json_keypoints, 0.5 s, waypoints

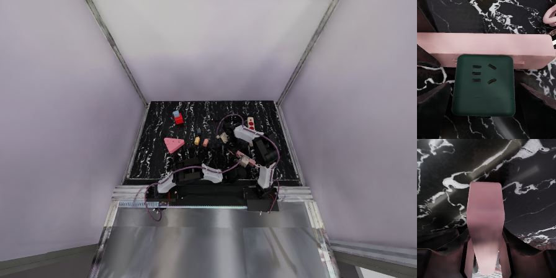R 269 -173 30, -3 -4 -100, 79 -61 0, 27. L 188 -199 29, 77 -52 -37, -57 -82 -2, 86. Camera -168 -2 964, 50 2 -86, 1 -100 -2
{"right": {"points": [272.7, -167.9, 149.4, 250.2, -158.2, 29.6, 287.3, -186.8, 29.5]}, "left": {"points": [95.9, -136.4, 73.7, 157.3, -242.9, 28.0, 218.1, -155.7, 30.0]}}

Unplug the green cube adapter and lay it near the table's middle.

{"right": {"points": [272.7, -168.0, 149.4, 260.9, -166.5, 29.6, 276.7, -178.8, 29.5]}, "left": {"points": [102.9, -137.3, 75.9, 162.8, -245.5, 31.4, 225.5, -158.3, 33.3]}}
